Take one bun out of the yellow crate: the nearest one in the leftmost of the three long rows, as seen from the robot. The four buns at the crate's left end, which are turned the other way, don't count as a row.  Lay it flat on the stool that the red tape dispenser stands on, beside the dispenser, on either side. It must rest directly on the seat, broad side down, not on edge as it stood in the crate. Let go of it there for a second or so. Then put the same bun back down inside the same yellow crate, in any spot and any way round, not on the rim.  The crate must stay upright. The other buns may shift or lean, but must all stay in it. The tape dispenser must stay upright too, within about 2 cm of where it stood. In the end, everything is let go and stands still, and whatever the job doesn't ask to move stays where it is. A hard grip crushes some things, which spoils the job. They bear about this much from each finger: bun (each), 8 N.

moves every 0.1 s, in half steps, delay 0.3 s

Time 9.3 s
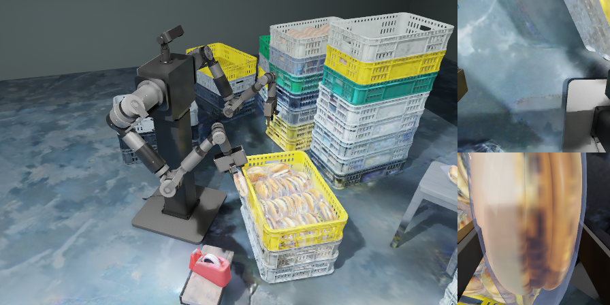C535 R508776587535594502407535489046e429759565 L564772724502600496465497407080e512751752

R407536385499510479500e296510459
R405536386499510479500e285488472
R402540389499512481500
R398542388498510484500
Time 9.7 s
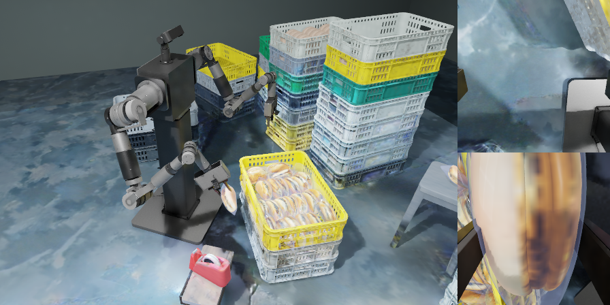C535 R490781560555583499417555494046e388765550 L564772724502600496465497407080e512751752

R398542390500508483500
R398542390500510483500
R397544393500510483500e351394505
R400542394500510483500e380388493
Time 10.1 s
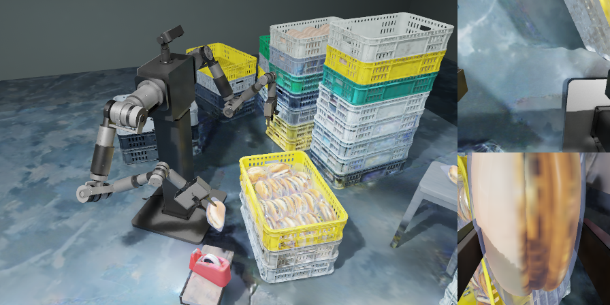C535 R474785536571570494430571499046e346754546 L564772724502600496465497407080e512751752

R399542392502512482500
R420536421503506486500
R436538440502506495500
R435534428502508489500e498552601
